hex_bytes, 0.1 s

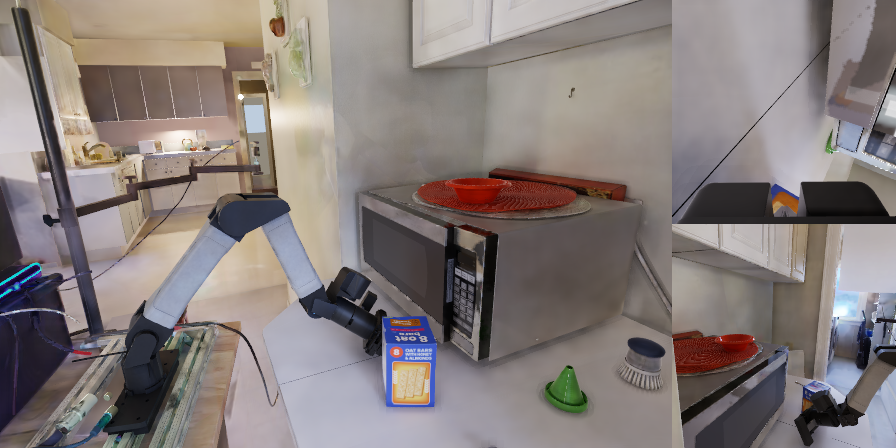R 131 486 649, 85 52 -12, 53 -84 7, 0. Camera 519, -1 27 96, 100 5 0

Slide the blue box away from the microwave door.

74B7FF81D7F68207F7FFF
